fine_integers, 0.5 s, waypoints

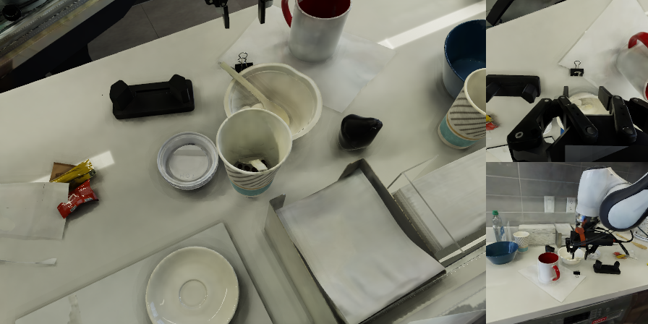R 516 146 111, 14 -12 -98, 62 78 0, 49. Camera 830 -216 543, -30 35 -89, 75 66 1
51623,14587,11129,9778,28006,-925,4911

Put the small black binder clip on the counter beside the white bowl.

51473,14455,11329,9846,28031,-970,4860
